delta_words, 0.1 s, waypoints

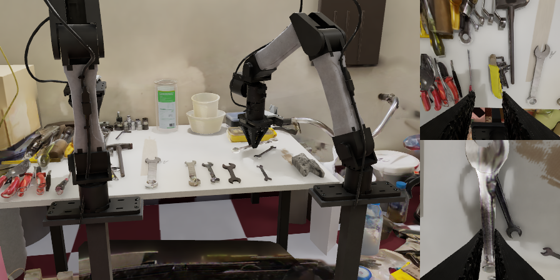R 137 422 1222, -1 100 7, 52 6 -85, 16. L -329 290 1071, -3 98 20, 99 0 13, 39. Camera 456, 0 32 95, 100 0 0

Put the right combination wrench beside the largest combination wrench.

R right 1 up 14 near 1 tipaway 1 tipleft 1 close 14 L right 0 tipaway 0 open 1
